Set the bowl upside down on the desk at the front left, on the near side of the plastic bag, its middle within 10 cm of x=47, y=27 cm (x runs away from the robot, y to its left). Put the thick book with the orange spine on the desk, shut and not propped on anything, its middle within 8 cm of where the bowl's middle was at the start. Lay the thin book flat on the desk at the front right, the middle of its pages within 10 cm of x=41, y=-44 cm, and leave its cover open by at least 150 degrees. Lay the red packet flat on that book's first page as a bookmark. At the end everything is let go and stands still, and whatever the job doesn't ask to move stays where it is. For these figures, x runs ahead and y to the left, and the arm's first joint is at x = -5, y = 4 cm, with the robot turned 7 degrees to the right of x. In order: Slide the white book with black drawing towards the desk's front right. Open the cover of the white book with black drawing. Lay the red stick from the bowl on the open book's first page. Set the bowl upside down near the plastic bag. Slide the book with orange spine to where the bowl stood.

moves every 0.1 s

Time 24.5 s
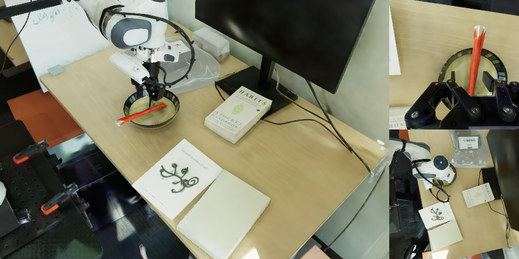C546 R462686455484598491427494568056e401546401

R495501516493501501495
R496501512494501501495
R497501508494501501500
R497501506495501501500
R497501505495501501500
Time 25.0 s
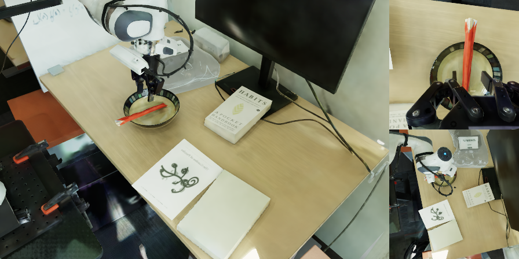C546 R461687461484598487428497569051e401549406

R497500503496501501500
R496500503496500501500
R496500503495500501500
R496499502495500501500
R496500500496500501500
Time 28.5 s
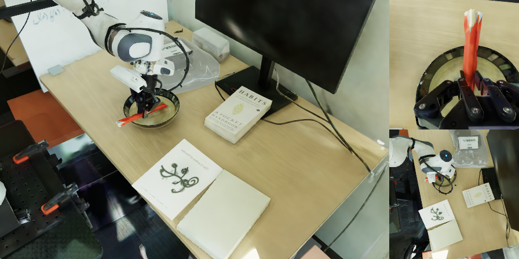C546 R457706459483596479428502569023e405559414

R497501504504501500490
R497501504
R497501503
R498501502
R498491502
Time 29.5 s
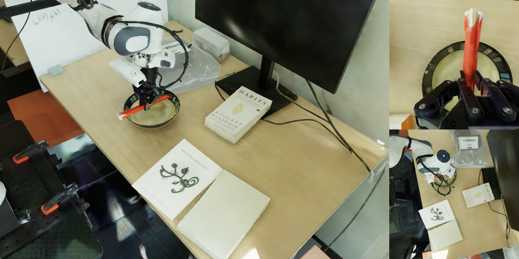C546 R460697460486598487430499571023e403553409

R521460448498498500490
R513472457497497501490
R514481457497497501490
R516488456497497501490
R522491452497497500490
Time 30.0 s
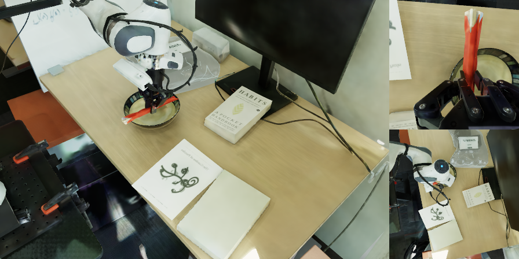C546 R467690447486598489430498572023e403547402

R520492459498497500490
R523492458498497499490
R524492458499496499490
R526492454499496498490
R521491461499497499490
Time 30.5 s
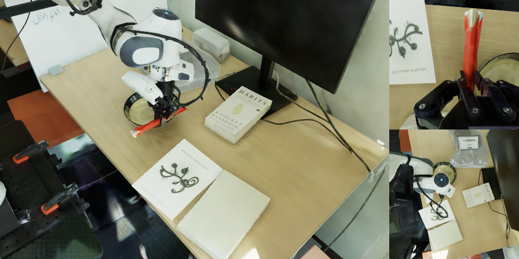C546 R476690434488599490430499571023e406547398

R522491460499497499490
R523491459499497499490
R526491456499497498490
R520492462499497499490
R521492461499497499490
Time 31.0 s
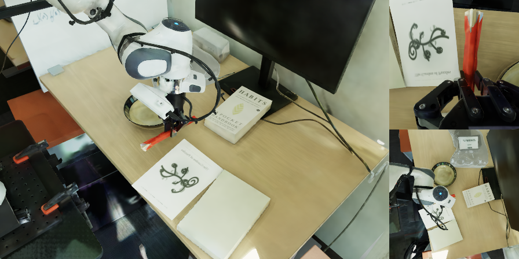C546 R485690422490599491430499571023e408546393

R522492460500497499490
R525493457500497499490
R521493464
R522494463500497500490
R524494463500497500490
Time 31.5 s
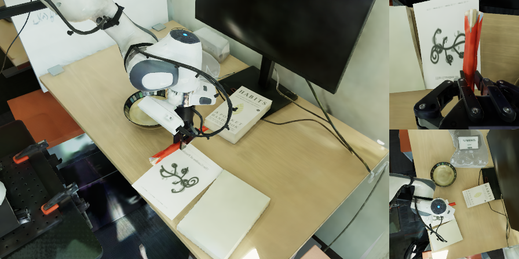C546 R492689409493599493429500571023e411546389

R528495460501497499490
R525495467
R526496465
R528498464500498500490
R532499461501498500490
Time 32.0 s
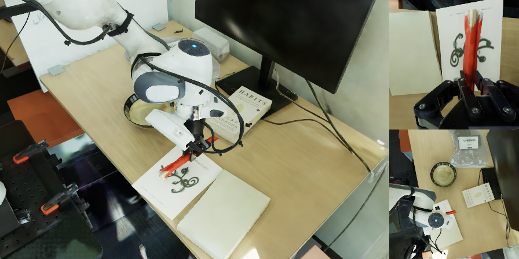C546 R500688397495600495429500571023e413547384

R528500467
R530501465500498500490
R531502465500497500490
R533502462500497500490
R528502468
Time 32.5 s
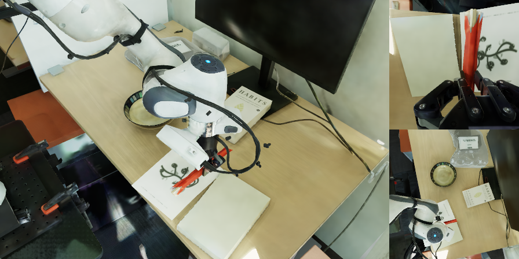C546 R509688384497600497430500571023e418549380

R528507467500498500490
R529513467501498500490
R530517466
R529526467501497500490
R527531472501497500490
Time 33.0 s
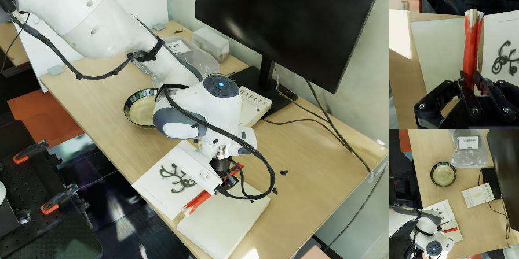C546 R517692372499600499430500571023e423554376

R524533478501497500490
R520528485501497500490
R517524490501497500490
R514520493500497500490
R512516495500497501490
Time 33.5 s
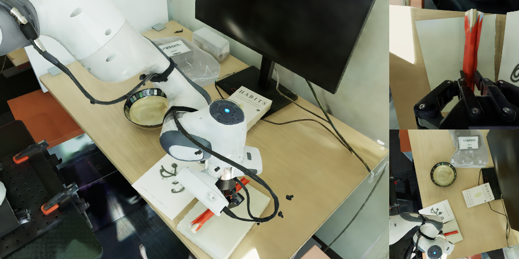C546 R520702367501600500430500571023e429561373

R510513496500497501490
R509511496500497501490
R508511496500497501490
R508511496500497501490
R507510496500497501490
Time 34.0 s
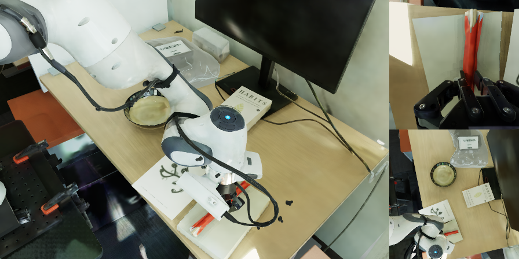C546 R521706367501600500430500571023e431564373

R507509496500497501490
R507508497500497501490
R507505497500497501490
R507503497499497501490
R507502497499497501490
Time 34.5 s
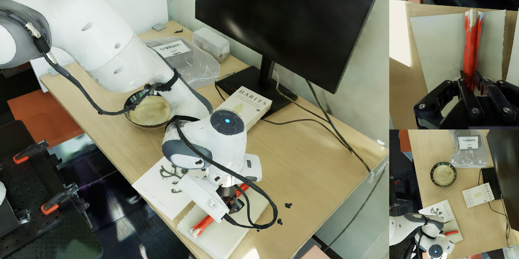C546 R521708367501600500430500571023e432566373

R507502496499497501490
R506502496499497501490
R505502496499497502490
R502501496
R500500497
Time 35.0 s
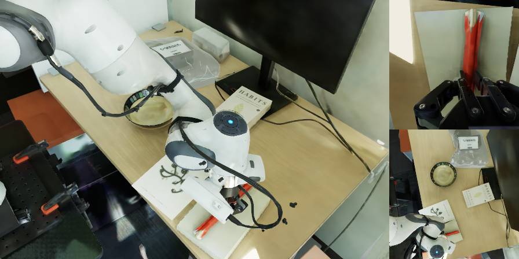C546 R523709367501600500428501570023e433567373

R498499498
R498498499
R498498500
R498499500
R498499500
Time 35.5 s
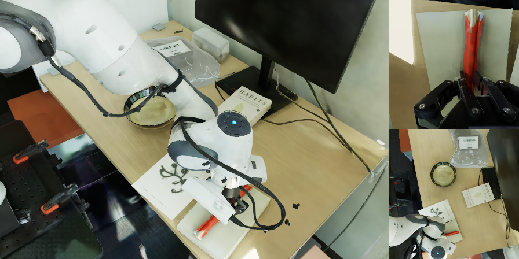C546 R523709366500600500428500569023e433568373

hold
hold
hold
hold
hold
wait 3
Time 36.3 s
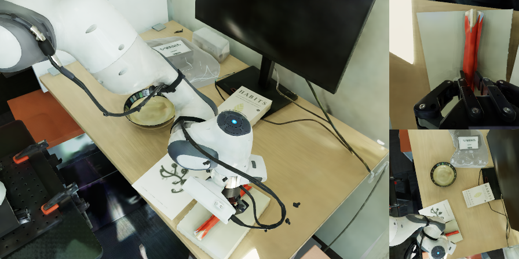C546 R523709366499600500427500569023e433568373

R498500500500501500516
R498500500500501500516
R498500500500501500516
R499499500500501500516
R499499500500501500507
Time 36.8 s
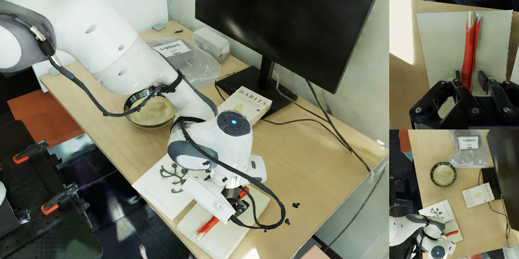C546 R523709366499600500427500569040e433568373

hold
hold
hold
hold
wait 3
R500489500
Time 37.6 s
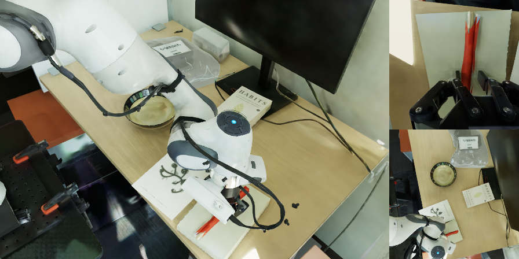C546 R523709366499600500428500569039e433568373

R500480500
R495462506500499499500
R489447512499498498500
R476443526498495496500
R465445538498493495500
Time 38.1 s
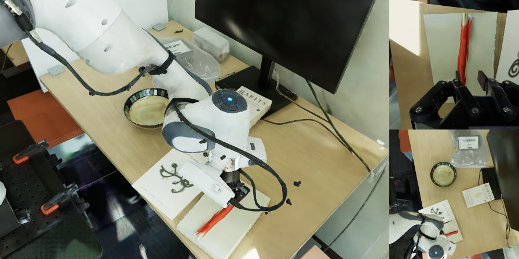C546 R521695370502600498426503567039e426558375

R458462543498493495500
R459478541498494494500
R462491537497494494500
R473498524498496495500
R477499523498496494500
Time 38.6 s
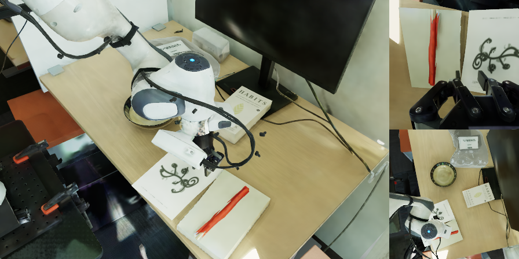C546 R507687386506600496421508561039e414546380

R479498524498496493500
R477497529498495493500
R481497526499496494500
R480496528499496494500
R480496529498496493500
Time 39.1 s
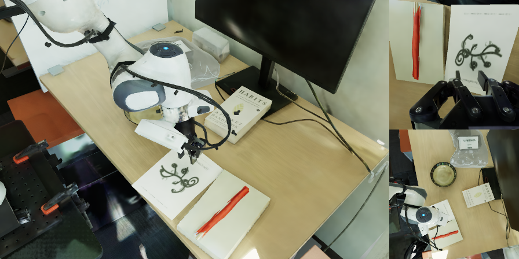C546 R497688397511599493419513557039e408543384

R478496532498495493500
R482496528499496494500
R482496529499496494500
R482496529499495494500
R480496533499495493500
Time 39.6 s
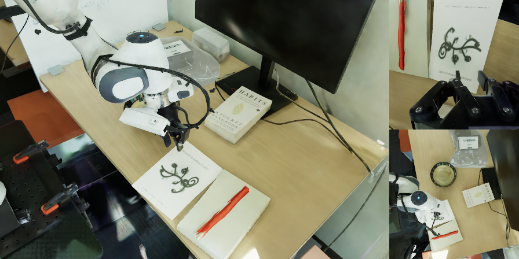C546 R487688408517598491416519551039e402541390

R484496528500496494500
R483496530500496494500
R483495531500495494500
R480495535499494493500
R485496530500495494500
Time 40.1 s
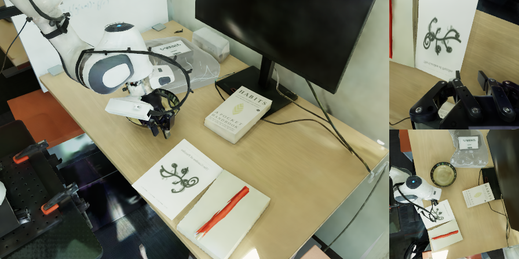C546 R477688419522597489414525546039e395539395

R484496532500496494500
R484496533500495494500
R482495536500495494500
R486496531500495495500
R485497532500495494500
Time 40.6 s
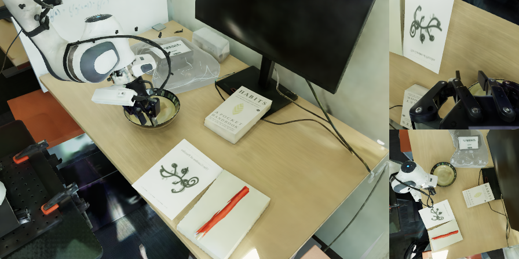C546 R467687431527596488413529540039e387539400

R485497533500495494500
R483497537499495494500
R488498533500495495500
R488499533499495494500
R488500533498495494500
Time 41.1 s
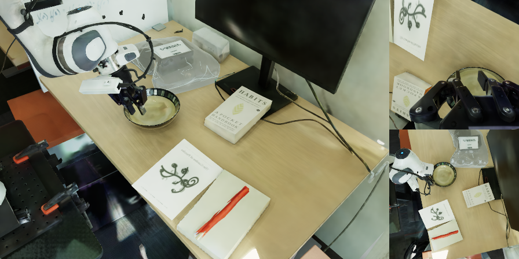C546 R457686442532594490413533535039e380538404

R486501537497495493500
R490501532497496494500
R490501533497495494500
R491499536496495493500
R490498540496495492500
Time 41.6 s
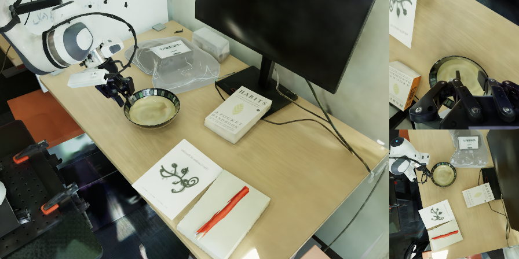C546 R447687453536593491412537530039e373539408

R494498535496496493500
R493501537496495493500
R495504536496495493500
R495505536497495493500
R496506534497496493500
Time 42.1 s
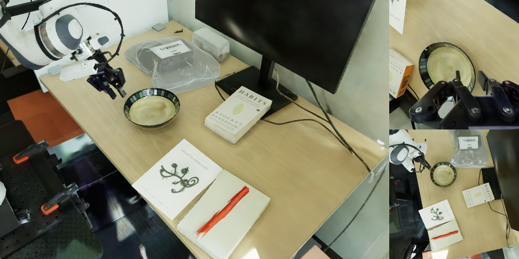C546 R439687463541591490412542524039e366541412

R498506529497497494500
R501507526497497494500
R503507523497497495500
R504507521498498495500
R504507520498498496500
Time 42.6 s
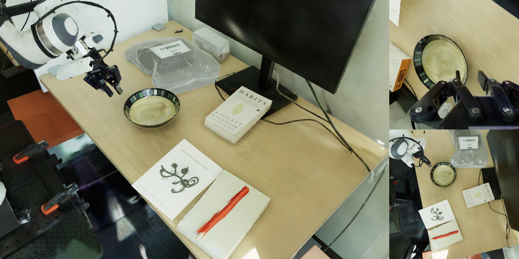C546 R436689468544589490413545522039e362544416

R504506519498498496500
R503506519498498496500
R503506519498498496500
R503506518498498496500
R505505516498498497500
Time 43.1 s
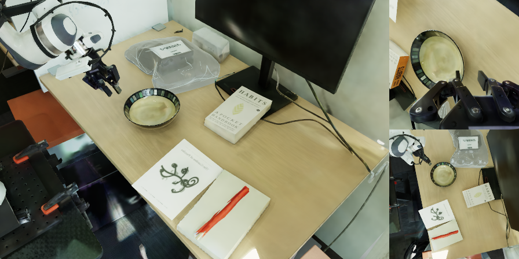C546 R434691471545589490414546520039e361546418

R506503514499499497500
R507502512499499497500
R507502512
R507502512
R506502510
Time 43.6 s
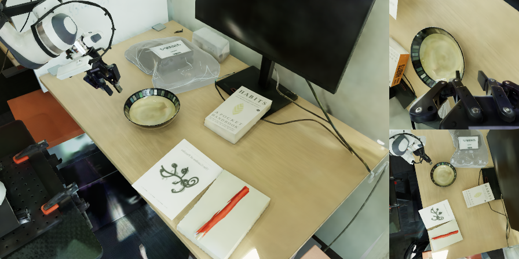C546 R435691473546588490414548519039e360547419

R504502507
R503502504
hold
hold
hold
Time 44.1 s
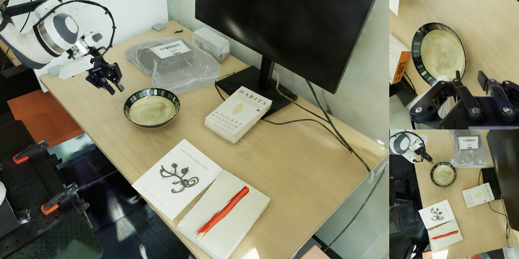C546 R436692475548587489415549518039e359549421

R499499498
R499499498
R499499498
R499499498
R499499498
R499499498
R499499499
R498499499
R498499499
R497499499
R499502499
R501505498
R506514498
R511522497
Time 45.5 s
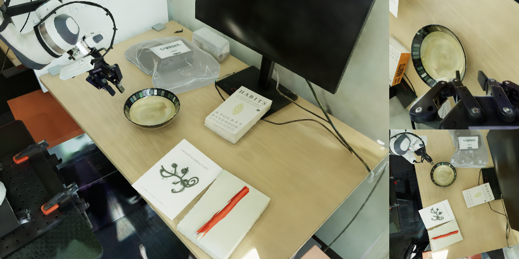C546 R436693473547587489415549519039e360549422

R516530498
R520537500
R521538502
R521537505
R518530507
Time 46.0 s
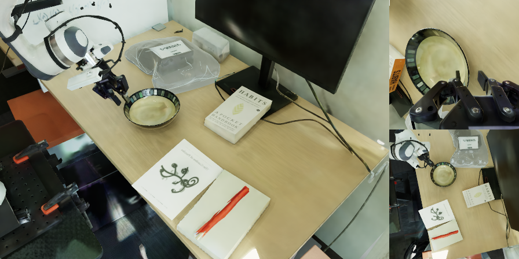C546 R441702470546588488414548519039e364554426

R514524509
R510517510501498499461
R507512510501498499461
R506510509501498499463
R506509508501498499473
